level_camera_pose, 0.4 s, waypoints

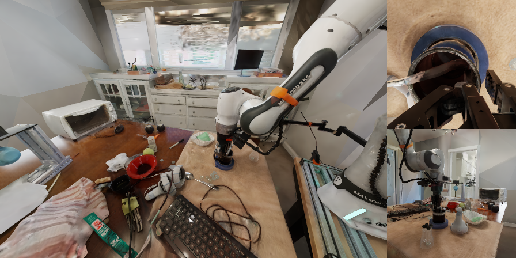R 152 434 433, 5 100 2, -66 5 -75, 16. Camera 518, 0 52 85, 100 0 0
R538609358505600502434505425016

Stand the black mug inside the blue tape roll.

R538609359504600505434506425030
